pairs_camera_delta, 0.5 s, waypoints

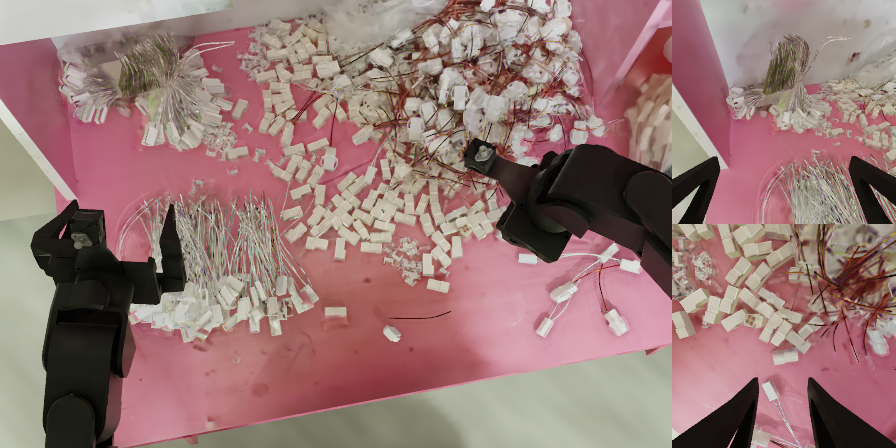R 205 -1 1057, -19 20 96, 52 -81 27, 38. L -223 -10 992, 5 -78 63, 100 5 -2, 99. Camera 1053, 0 -33 -95

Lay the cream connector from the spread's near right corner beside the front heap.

R: position x=-1 y=+3 z=+11 rotation rx=-0.6 ry=+0.5 rz=+0.7 grip=+1 | L: position x=+1 y=+1 z=+1
